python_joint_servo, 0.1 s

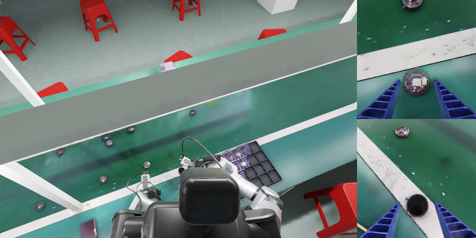R joints -35 -30 45 -86 -58 44 -121, 395 26 34, 27 67 -69, 93 -37 -1, 62. L joints 14 21 -24 -128 -7 75 53, 274 215 22, 49 7 -87, 14 -99 0, 61. Camera -83 49 1292, 56 0 -83, -1 -100 0
right.servo_j([-0.615, -0.521, 0.792, -1.506, -1.019, 0.772, -2.104])
right.gripper.move(0.062)
left.servo_j([0.246, 0.375, -0.411, -2.231, -0.115, 1.307, 0.924])
left.gripper.move(0.061)

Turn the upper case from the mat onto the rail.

right.servo_j([-0.616, -0.531, 0.788, -1.526, -1.014, 0.783, -2.090])
right.gripper.move(0.063)
left.servo_j([0.248, 0.374, -0.412, -2.218, -0.121, 1.293, 0.921])
left.gripper.move(0.062)
